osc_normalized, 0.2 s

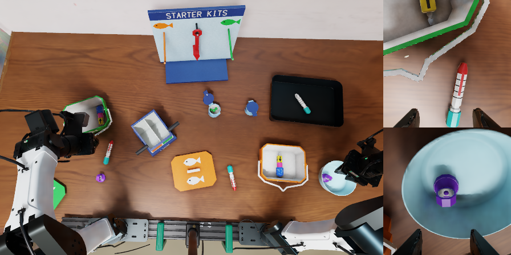R 200 -481 100, -14 11 -98, -61 -80 0, 31. L 281 350 104, 27 -13 -95, 3 -99 15, 38. Camera 145 6 874, 25 1 -97, 3 -100 0

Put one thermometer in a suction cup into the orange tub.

[0.000, 0.000, 0.000, 0.000, 0.000, 0.000, 0.37, -0.131, -0.021, -0.023, 0.041, -0.074, -0.038, 0.21]
